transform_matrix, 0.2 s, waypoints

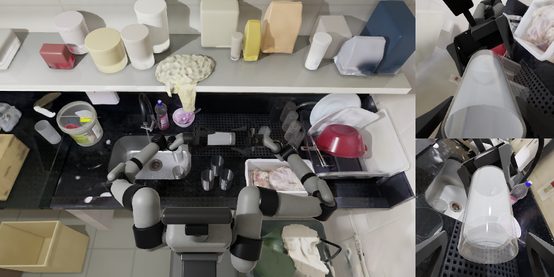R 436 -142 236, 17 96 -22, 80 0 60, 82. L 441 -46 233, 0 -100 0, -45 0 -89, 62. Camera -172 -30 1235, 52 1 -85, 1 -100 0
right matrix: -0.570 0.803 0.171 0.436 0.282 -0.004 0.959 -0.142 0.771 0.595 -0.224 0.236; gripper: 0.082
left matrix: -0.891 -0.453 -0.004 0.441 0.005 -0.001 -1.000 -0.046 0.453 -0.891 0.003 0.233; gripper: 0.062

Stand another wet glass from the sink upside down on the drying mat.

right matrix: -0.578 0.798 0.168 0.440 0.288 0.007 0.958 -0.125 0.764 0.602 -0.233 0.233; gripper: 0.083
left matrix: -0.891 -0.454 -0.004 0.441 0.005 -0.001 -1.000 -0.046 0.454 -0.891 0.003 0.233; gripper: 0.021
